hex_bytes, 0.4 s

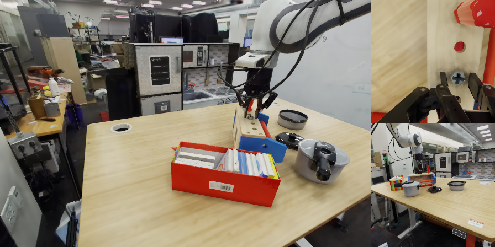R 243 255 592, 0 100 0, 98 0 -18, 35. Camera 392, 1 45 89, 100 -2 0

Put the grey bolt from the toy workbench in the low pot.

7FF8098058008008009C8
